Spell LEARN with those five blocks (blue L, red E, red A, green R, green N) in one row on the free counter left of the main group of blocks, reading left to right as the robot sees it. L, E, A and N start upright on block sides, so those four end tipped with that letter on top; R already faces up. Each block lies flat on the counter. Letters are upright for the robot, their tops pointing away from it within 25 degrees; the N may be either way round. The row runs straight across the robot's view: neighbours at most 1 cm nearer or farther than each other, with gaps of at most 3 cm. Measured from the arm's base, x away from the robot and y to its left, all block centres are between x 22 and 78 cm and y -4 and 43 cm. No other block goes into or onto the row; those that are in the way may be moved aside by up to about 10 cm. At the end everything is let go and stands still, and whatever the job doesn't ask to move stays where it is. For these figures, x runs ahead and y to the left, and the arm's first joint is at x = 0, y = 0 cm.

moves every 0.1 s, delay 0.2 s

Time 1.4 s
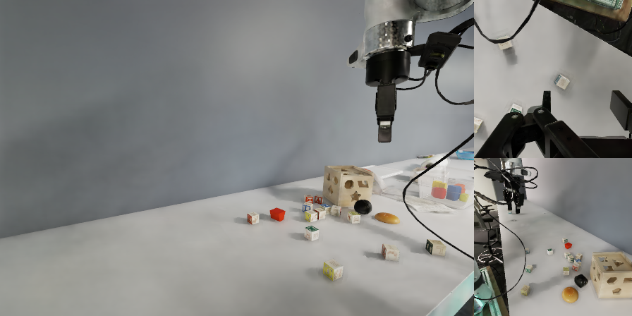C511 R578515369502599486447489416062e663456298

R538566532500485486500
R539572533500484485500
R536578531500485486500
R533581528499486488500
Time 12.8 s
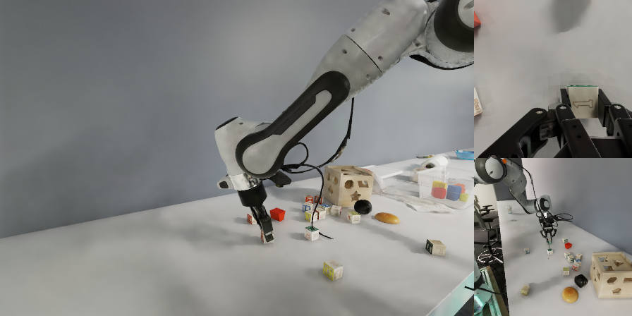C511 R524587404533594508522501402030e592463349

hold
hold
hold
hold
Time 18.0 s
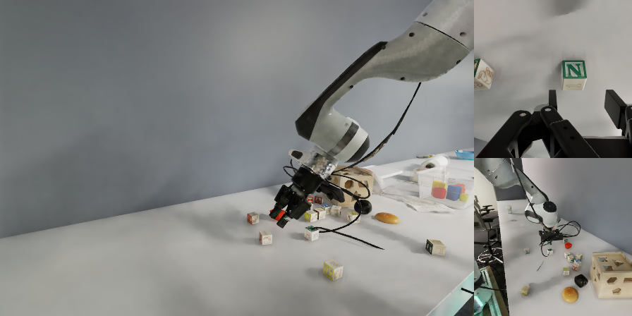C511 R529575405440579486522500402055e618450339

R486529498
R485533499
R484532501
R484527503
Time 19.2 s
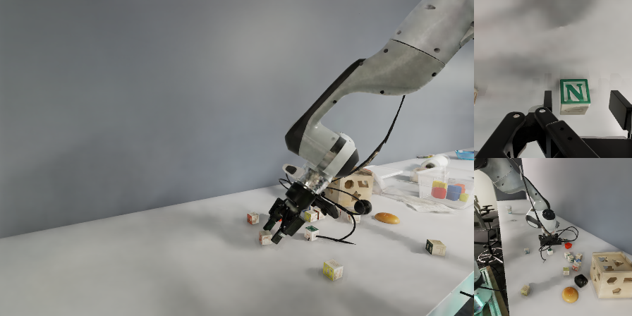C511 R524585403440579487521500402062e610453344

R496505503
R498503503
R500501502
R501499501
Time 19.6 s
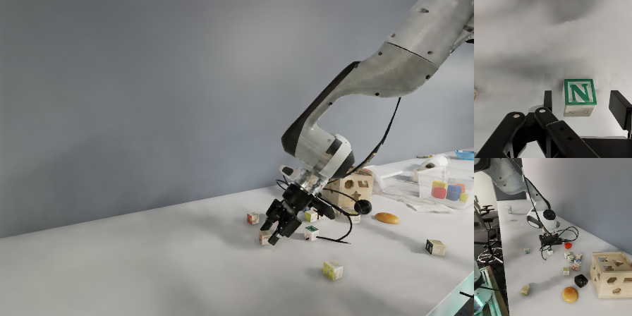C511 R522587403440579486522500402062e609454345

R502498500
R502498499
R501498499
R501498498
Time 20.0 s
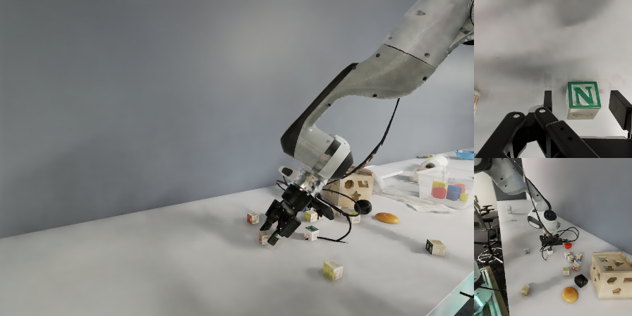C511 R522587404440579487522500402062e609454346

R501498498
R501498498
R501498498
R501498498
R501498498
R501498498
R501498498
R501498498
R501499498
R501500498
hold
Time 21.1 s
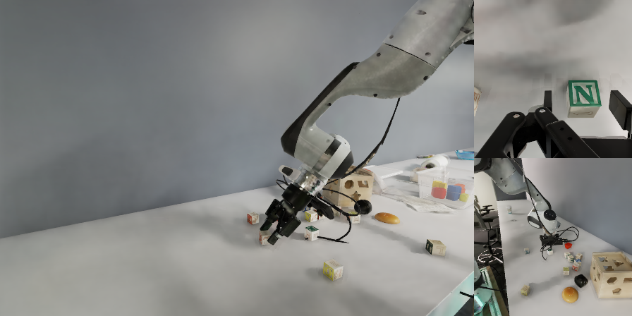C511 R522587404440579487522500402062e609454346

hold
hold
hold
hold
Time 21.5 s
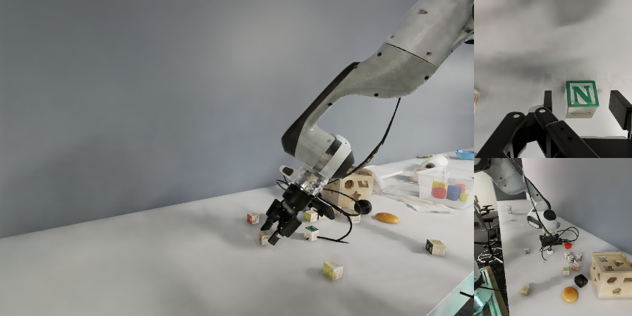C511 R522587404440579487522500402062e609454346

R500500500500500500460
R500499500500500500460
R500499500500500500460
R500499500500500500460
R500500500500500500461
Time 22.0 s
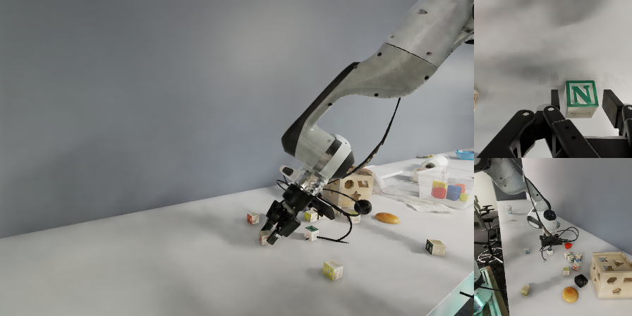C511 R522587404440579487522500402035e609454346

R500500500500500500470
R500493500500500500470
R500486500500500500470
R500474500
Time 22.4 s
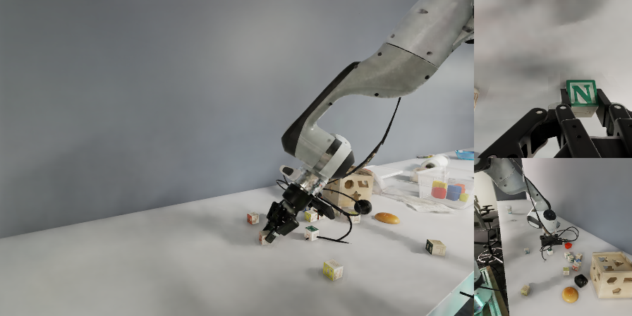C511 R522586404440579487522500402030e610453345

R502466500
R505457497497502495490
R508452495493504490490
R511460492488508482490
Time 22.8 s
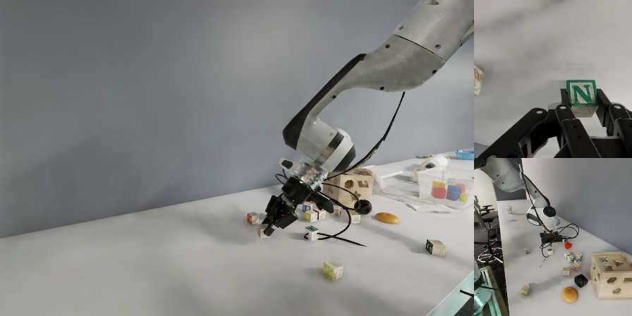C511 R521577404440579486521499402030e614451341

R512473493488508482490
R514481493484512475490
R515490494481516467490
R516495495478520459490
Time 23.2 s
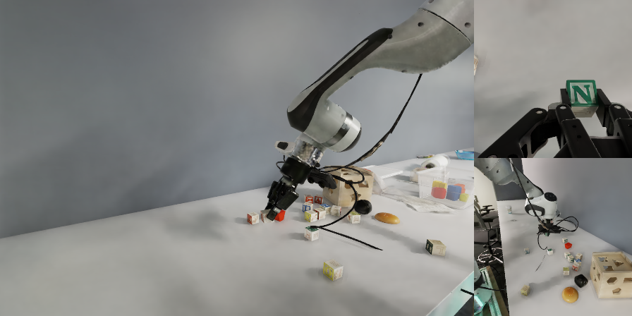C511 R524567399452585479514484402030e619449337

R514498497480522454490
R512504501481523451490
R509509502485523449490
R506512502487522448490
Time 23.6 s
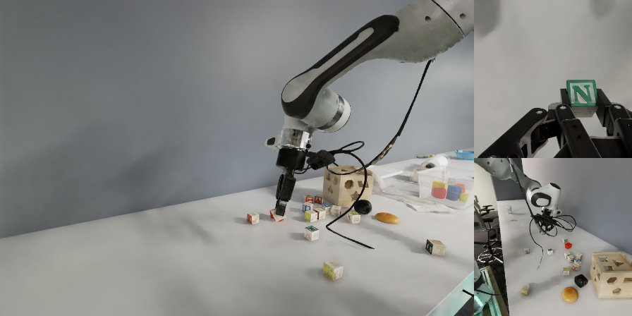C511 R531563393484592464485461409030e616451340

R505515502491521446490
R505516503493519445490
R504520505496517445490
R504525506499515447490
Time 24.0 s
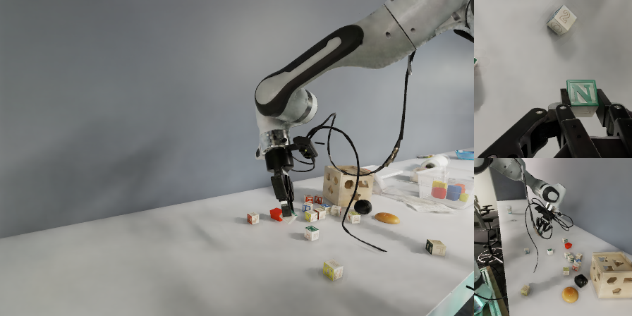C511 R536563387524581447444467424030e601460350

R502537509502511456490
R500546511503507465490
R499548513504504476490
R498545514505501485490
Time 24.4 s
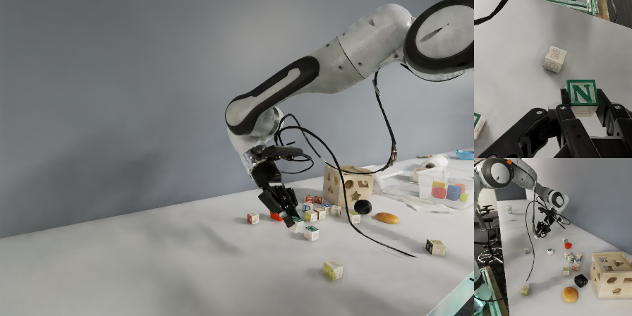C511 R538571384547564439427489432030e587472359

R498538514506500490490
R498531513506499493490
R498527513506499495490
R498525513507499496490
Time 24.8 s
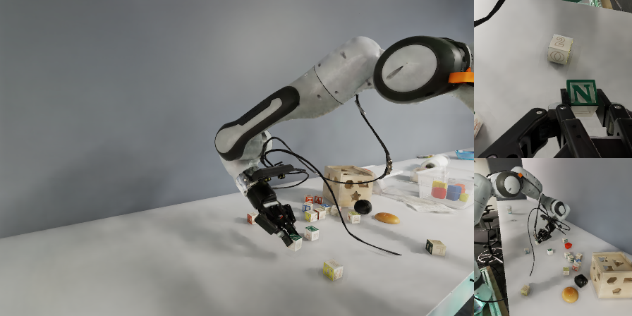C511 R538581385550560438426494433030e582480362

R498521512507499496490
R499517512506499496490
R499515511506499496490
R499513511506499496490
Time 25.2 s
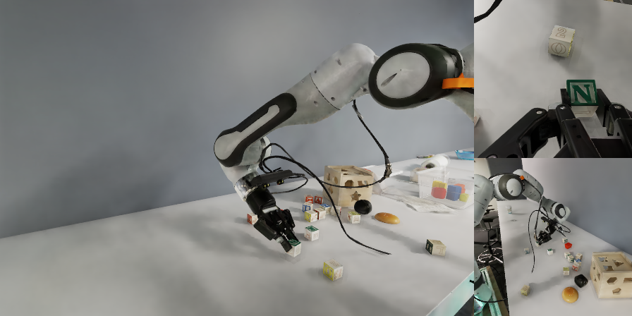C511 R538583385550560438426494433030e581481363

R499513511506499496490
R499513511506499496490
R498512509505499496490
R498509506504499497490
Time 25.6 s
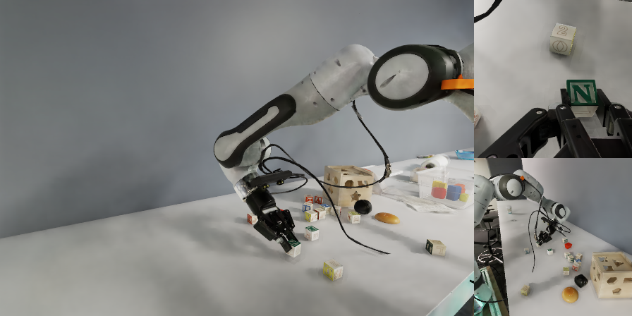C511 R538585387552561440426497433030e580483363

R499505503
R500501502
hold
hold
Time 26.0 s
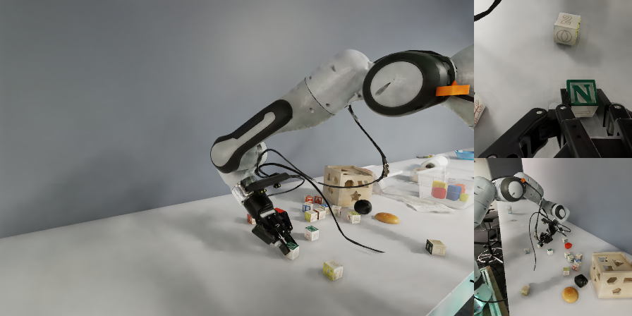C511 R538586388554561442426501432030e578484363

hold
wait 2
R501500499499500501524
R501500499499500501524
R501499499499500501524
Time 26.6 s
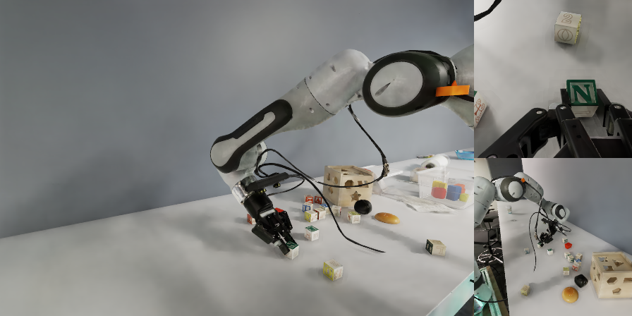C511 R538586388554562442426501432034e578484363

R501499499499500501517
R501499499499500501507
hold
R501492499
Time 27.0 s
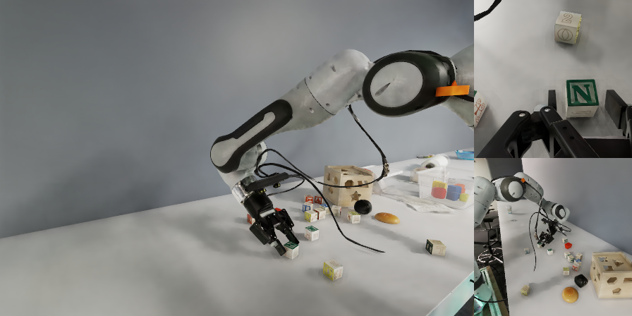C511 R538586388554562442426501432054e578484363

R500485498
R500476498
R500466497
R502456498499499502500
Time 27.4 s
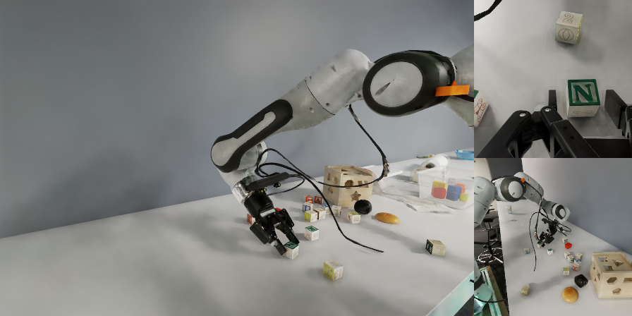C511 R538586389553562442426501432054e579483363

R503450499499498503500
R509451505499491513500
R516456511500484523500
R525466515501475532500
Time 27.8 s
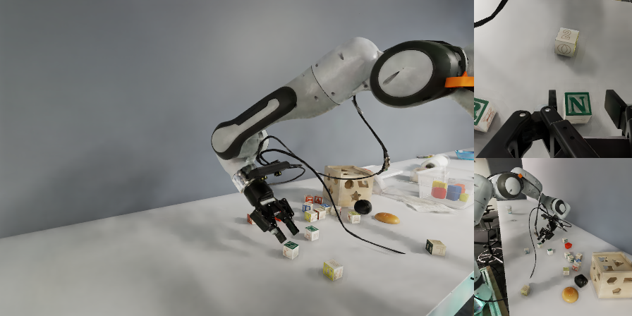C511 R537574390551566445430495429054e584476360

R531475516502470538500
R535484514504465539500
R537490512506462539500
R537494511509458536500
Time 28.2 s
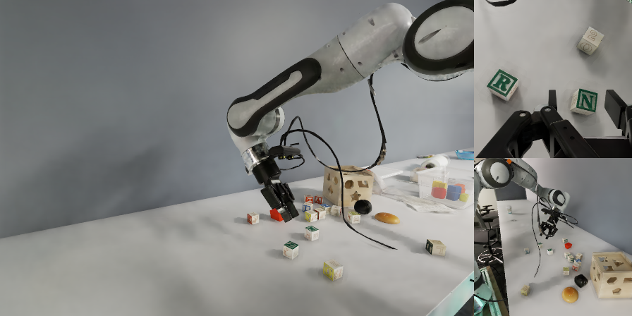C511 R543568400537584460460475412054e597463353

R536497510511456535500
R534501509514456531500
R533504509515457528500
R530510507515462522500
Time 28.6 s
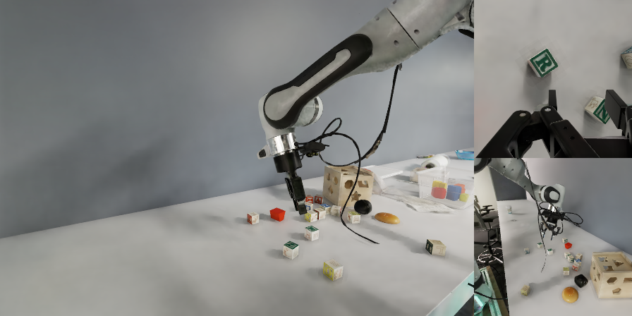C511 R550568407519596479504478403054e612453344

R526515506514467518500
R519518503510477512500
R512519501507485508500
R506511500504492504500
